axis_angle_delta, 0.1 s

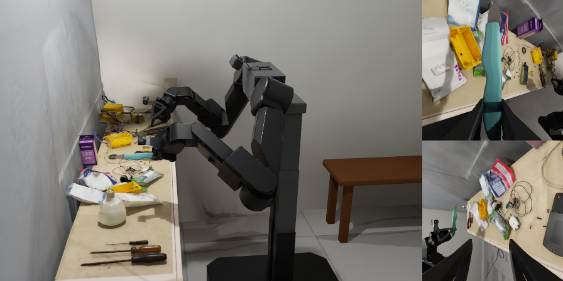R 532 -167 173, 53 74 -41, 0 -48 -88, 45. L 521 238 178, 47 -61 -63, -1 -72 69, 21. Base. Camera 484 1768 787, -9 -93 -34, -99 10 0

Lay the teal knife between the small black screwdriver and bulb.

right position: -0.1 -0.4 0.0; rotation: -0.96 -0.17 -0.22 1.0; gripper: 4.5
left position: 0.4 5.2 -0.6; rotation: 1.00 -0.03 -0.07 12.7; gripper: 0.0
base: 0.0 0.0 0.0
